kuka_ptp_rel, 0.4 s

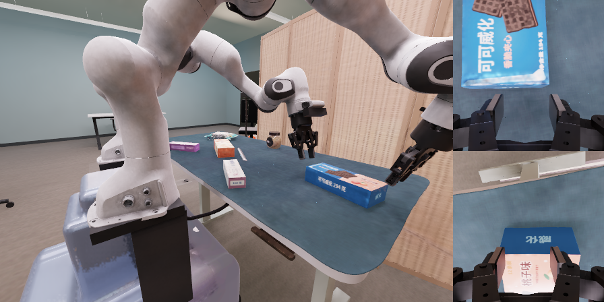R joints -34 41 -8 -90 26 117 -4, 545 -621 94, 7 35 -94, -99 11 -3, 42. L joints -47 57 4 -66 -29 131 24, 537 -359 92, -8 -36 -93, -99 13 4, 42. Camera -71 -750 291, 52 81 -27, 84 -54 0

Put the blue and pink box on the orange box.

R: PTP_REL {A1 -0.01, A2 -0.06, A3 -0.02, A4 0.00, A5 0.00, A6 -0.03, A7 -0.08}
R: GRIP(41.6)
L: PTP_REL {A1 0.62, A2 -0.18, A3 -0.93, A4 -0.33, A5 0.78, A6 0.37, A7 -0.29}
L: GRIP(41.7)
